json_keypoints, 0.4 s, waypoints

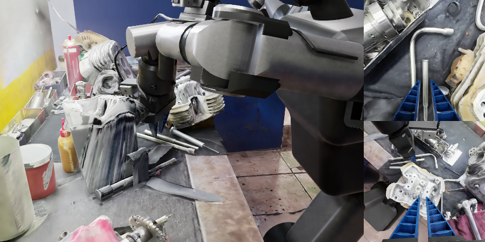R 281 -278 198, 32 31 -90, 69 -72 0, 11. L 381 -130 22, 5 -33 -94, -63 -75 23, 20. Camera 401 735 432, -9 -91 -40, -100 10 0
{"right": {"points": [242.7, -314.8, 305.8, 269.7, -266.8, 198.0, 291.4, -289.5, 197.9]}, "left": {"points": [375.3, -91.1, 134.9, 368.5, -145.3, 26.2, 393.4, -115.5, 17.1]}}

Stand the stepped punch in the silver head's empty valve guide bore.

{"right": {"points": [242.7, -314.5, 306.5, 270.3, -266.8, 198.8, 291.1, -288.5, 198.7]}, "left": {"points": [375.6, -93.1, 127.1, 369.1, -147.0, 18.3, 393.5, -117.8, 9.4]}}
